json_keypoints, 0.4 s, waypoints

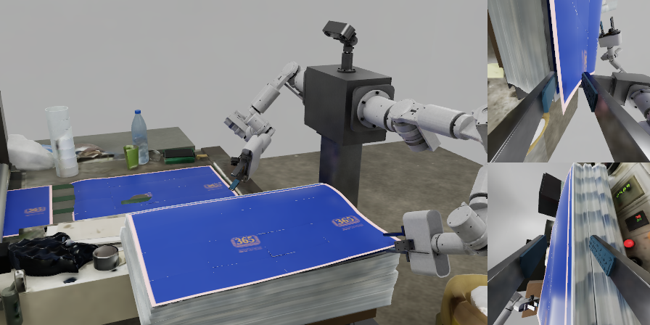R 453 45 251, 70 65 -29, 0 -40 -91, 60. L 184 591 238, 10 -90 -43, 0 -44 90, 34. Camera 985 1615 924, -32 -88 -34, -94 34 0
{"right": {"points": [369.5, -33.4, 285.7, 453.3, 61.3, 287.9, 453.5, 28.9, 214.6]}, "left": {"points": [172.8, 698.7, 290.1, 184.3, 579.3, 262.5, 184.6, 602.9, 213.7]}}

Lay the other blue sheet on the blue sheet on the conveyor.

{"right": {"points": [369.4, -33.4, 285.7, 453.1, 61.3, 287.6, 453.3, 29.0, 214.7]}, "left": {"points": [171.9, 694.4, 293.2, 183.2, 575.4, 264.9, 183.4, 598.3, 217.6]}}
